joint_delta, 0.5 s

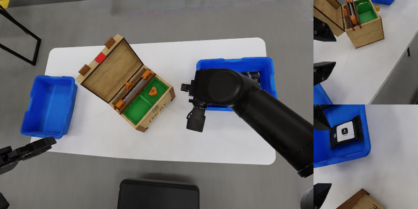R joints -89 -49 101 -87 38 -32 55, 525 -239 157, 29 -2 -96, 15 99 3, 94. L joints 65 59 67 -143 -23 -31 -54, 286 276 288, 42 -35 -84, -41 75 -52, 39. Camera 296 -199 855, 23 18 -96, 6 -98 -17

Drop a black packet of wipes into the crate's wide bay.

R572456505577720446287499 L500500500500500500500499
